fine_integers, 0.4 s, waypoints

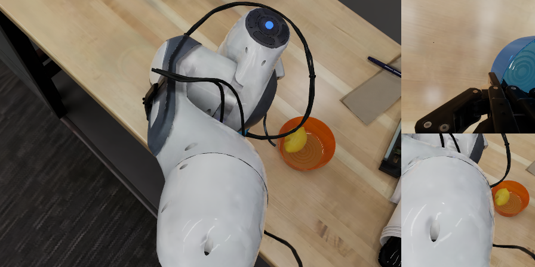R 583 317 86, -4 27 -96, -13 95 27, 4. Camera 204 39 1002, 31 25 -92, 62 -78 0
58272,31736,8588,2163,-30840,-4293,360

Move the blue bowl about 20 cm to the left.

58951,43940,7533,3210,-30792,-4124,2
